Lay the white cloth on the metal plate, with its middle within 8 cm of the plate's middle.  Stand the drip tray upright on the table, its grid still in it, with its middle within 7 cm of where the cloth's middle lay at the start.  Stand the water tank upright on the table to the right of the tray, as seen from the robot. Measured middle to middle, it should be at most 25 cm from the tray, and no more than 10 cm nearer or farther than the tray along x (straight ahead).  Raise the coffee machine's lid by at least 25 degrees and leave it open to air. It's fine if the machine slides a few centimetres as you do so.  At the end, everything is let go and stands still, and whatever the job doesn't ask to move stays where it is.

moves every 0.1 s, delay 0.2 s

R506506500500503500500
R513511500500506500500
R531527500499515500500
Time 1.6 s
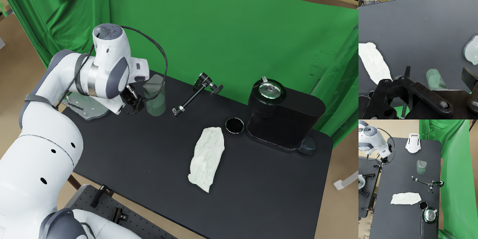C558 R449702391496600507420493559085e429628269

R549540501499523500500
R565553500498530500500
R573561500498533500500
R576564500498535500500
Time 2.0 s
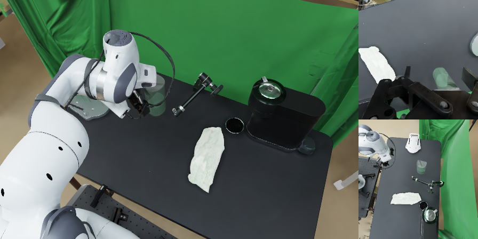C558 R459711391496600506431493572085e430628273

R576565500498536499500
R575564500497536499500
R575563501497536499500
R575563502497536500500
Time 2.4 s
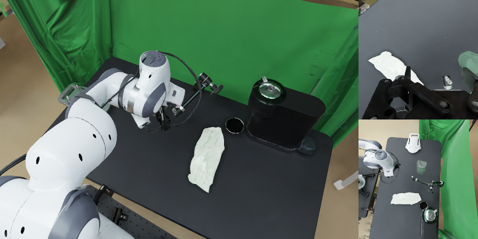C558 R481730390498600505460494591085e436627283

R576564502497536500500
R576564503497537500500
R577564505497537500500
R575561507498535500500
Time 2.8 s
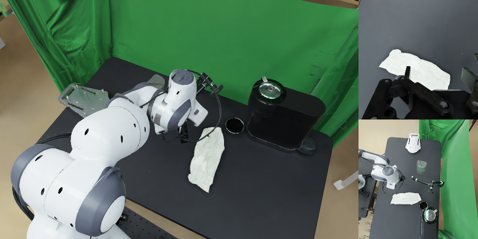C558 R499746389499600503490496599085e446627295

R572559508498533500500
R558546508498526500500
R545535508498520499500
R529519508499512499500
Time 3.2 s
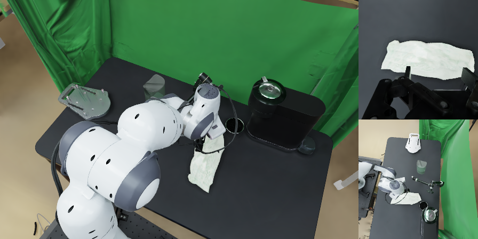C558 R521766389498600501527499596085e462633309

R517507507499507499500
R510500504500504499500
R507497502500503498500
R506497500
